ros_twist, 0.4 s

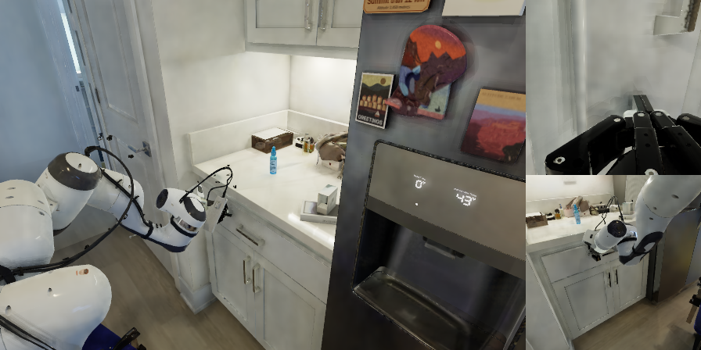R 773 175 -131, 78 -21 -58, -56 15 -81, 0. Camera -82 -460 581, 79 43 -45, 48 -88 0

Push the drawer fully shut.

twist: {linear: {x: 0.002, y: -0.001, z: 0.000}, angular: {x: 0.00, y: 0.00, z: 0.00}}
gripper: {position: 0.000}
